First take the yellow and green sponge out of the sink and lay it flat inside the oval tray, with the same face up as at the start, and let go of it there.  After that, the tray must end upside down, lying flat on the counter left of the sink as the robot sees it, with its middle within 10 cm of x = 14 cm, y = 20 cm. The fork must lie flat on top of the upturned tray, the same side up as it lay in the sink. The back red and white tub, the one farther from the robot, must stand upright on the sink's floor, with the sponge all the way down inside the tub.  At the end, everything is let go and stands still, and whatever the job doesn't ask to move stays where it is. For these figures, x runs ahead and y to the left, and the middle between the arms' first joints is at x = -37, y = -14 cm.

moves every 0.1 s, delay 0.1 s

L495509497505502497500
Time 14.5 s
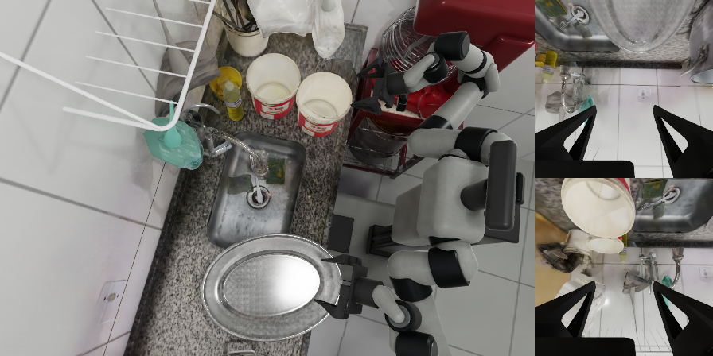C576 R558710364424563518477500403089e654726380 L529708240422561518479502402089e605730185

L490516495510503494500
L485526493515504490500
L482529492517505489500
L478536496519504488500
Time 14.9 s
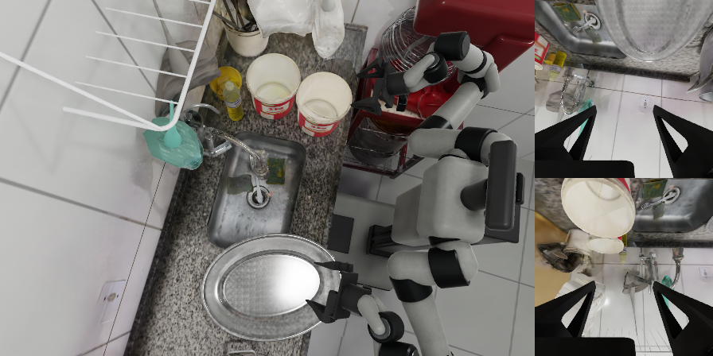C576 R558710364424563518477500403089e654726380 L523719238433567533475522406089e605735186

L476536501520503489500
L474537510521501488500
L471536514521499488500e493506500
L470535523519497487500e490499497
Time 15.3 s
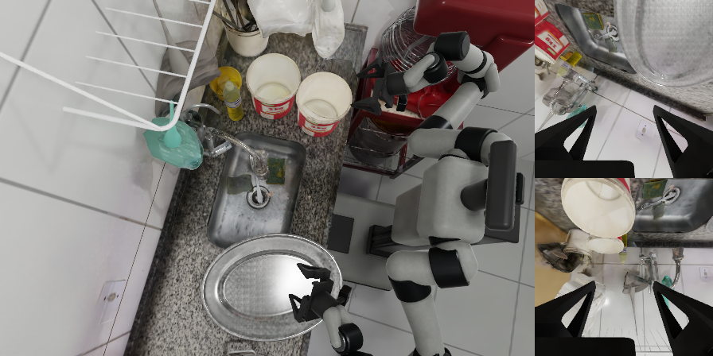C576 R558710364424563518477500403089e654726380 L513736241446565554480552417089e603740187

L470537528517496486500
L472537536514495485500
L472529538513493486500
L475525541511492485500
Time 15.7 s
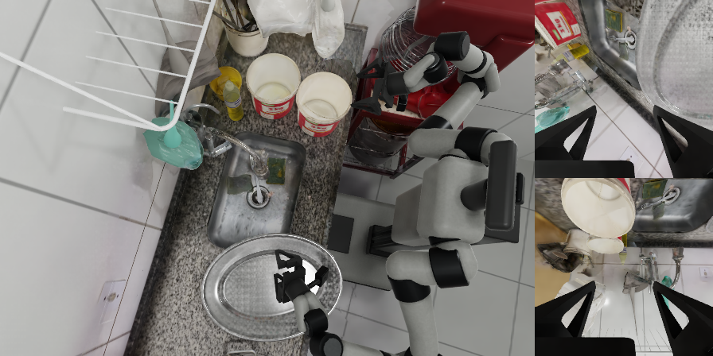C576 R558710364424563518477500403089e654726380 L503752252455564563499570429089e597739186

L479523543510492485500
L482518543507491485500
L484516543506490484500
L486513544504490484500e465497514
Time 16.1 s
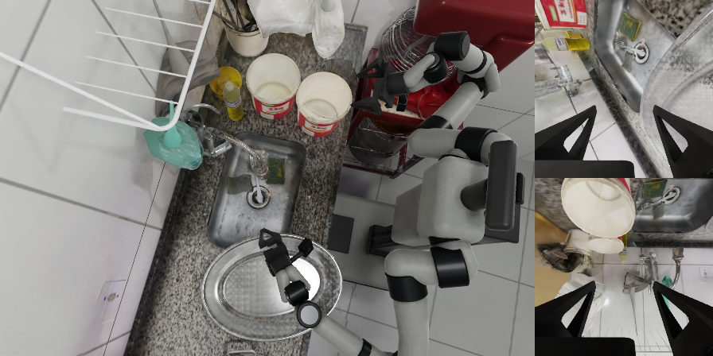C576 R558710364424563518477500403089e654726380 L497767272465567566532574441089e584733187

L485511544504489485500e473523526
L485513545504487484500
L490518548504486482500
L496525549502487481500
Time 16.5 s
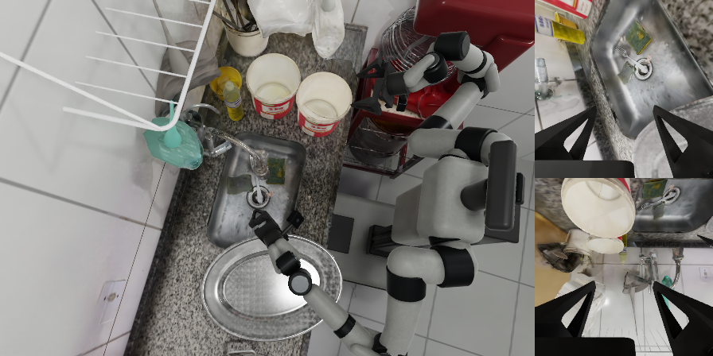C576 R558710364424563518477500403089e654726380 L494777289473573563560564452089e574740197

L496527549502487481500
L498530548501487481500
L501533547500486481500
L505534546499486481500e491524551
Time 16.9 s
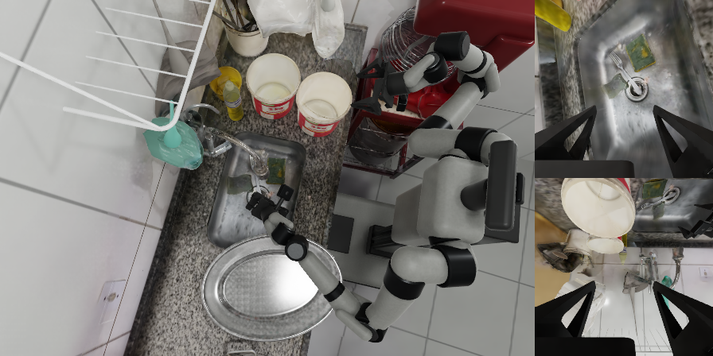C576 R558710364424563518477500403089e654726380 L494791305482579558581545464089e569752213

L508535545499487481500e494521553
L512535543499487482500
L515535541498487482500
L515529536498489484500
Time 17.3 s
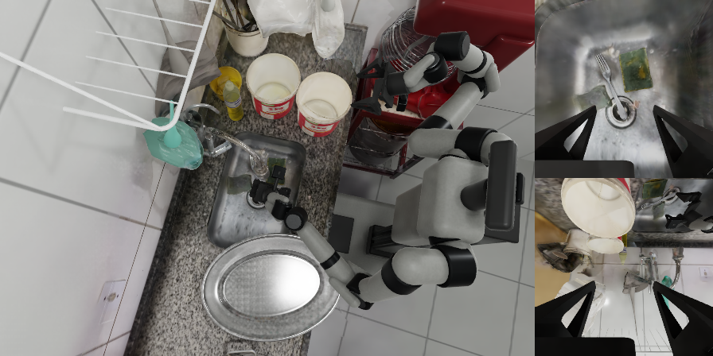C576 R558710364424563518477500403089e654726380 L499807321493584553596520480089e567759232

L514525532498490486500
L510516523498493491500
L509512517499495493500
L503505508500497497500
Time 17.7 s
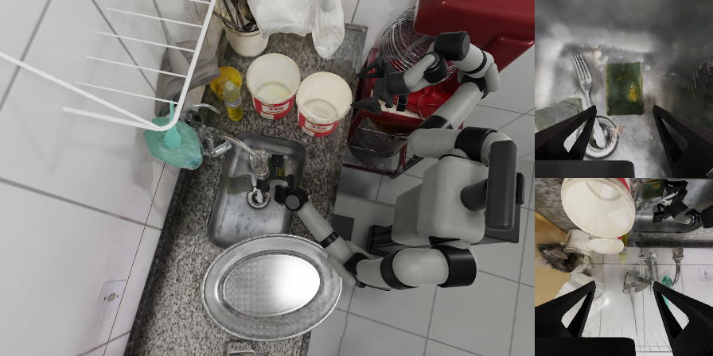C576 R558710364424563518477500403089e654726380 L505817332503586550600501491089e566761245

L499502503
L498500500
L498500500
L498500499
L497500499
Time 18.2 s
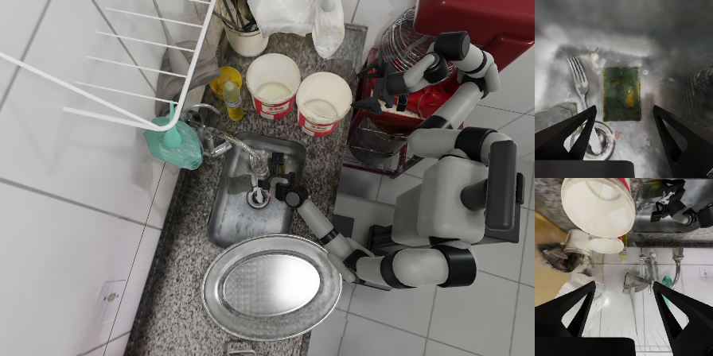C576 R558710364424563518477500403089e654726380 L506818333504586550600500493089e566761247

hold
hold
L499507506
L498515513
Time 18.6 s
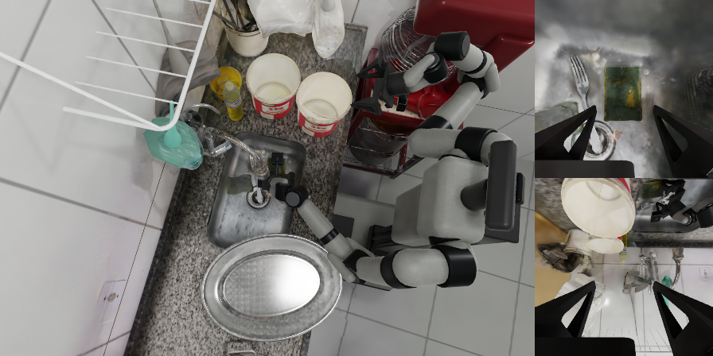C576 R558710364424563518477500403089e654726380 L505819333503587550600500494089e566761249

L499520518
L498519519
L499515516
L500511511
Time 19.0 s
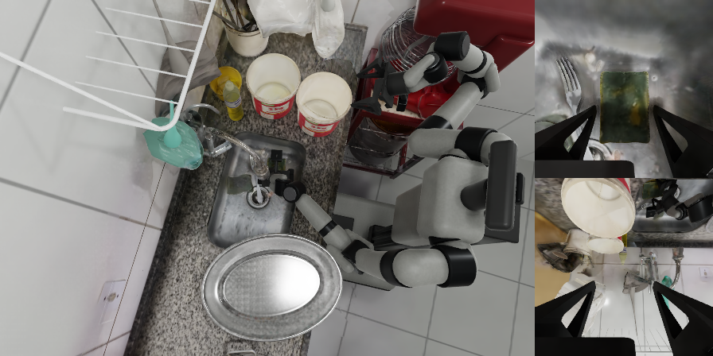C576 R558710364424563518477500403089e654726380 L505828339504587549600499494089e566761255

L499504506
L499500503
L500500501500499500471
L500500500500500500471
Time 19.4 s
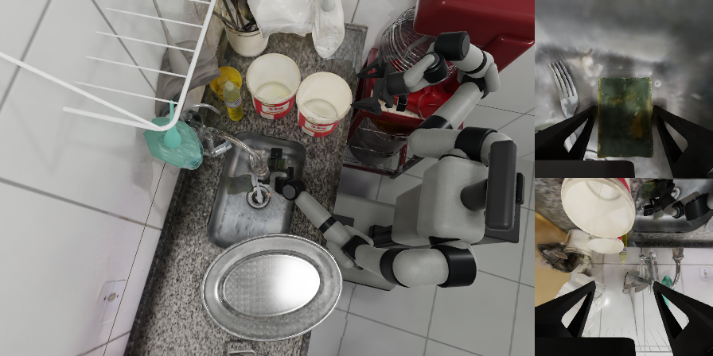C576 R558710364424563518477500403089e654726380 L505828341503587550600500494083e566760257

L500500500500500500484
hold
hold
hold
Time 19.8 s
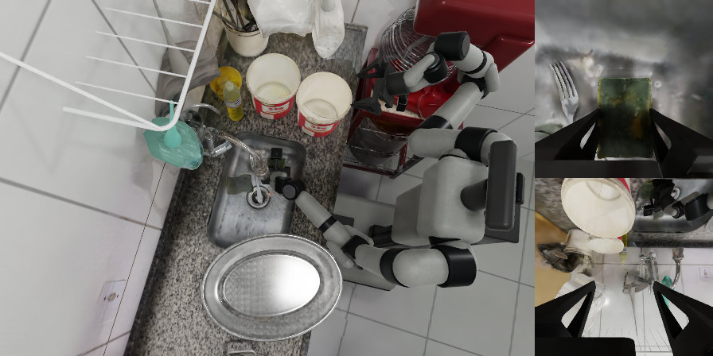C576 R558710364424563518477500403089e654726380 L505828341503587550600500494064e566760257

L500493498500500500507
L499486495
L499478494
L501479492
L500480493
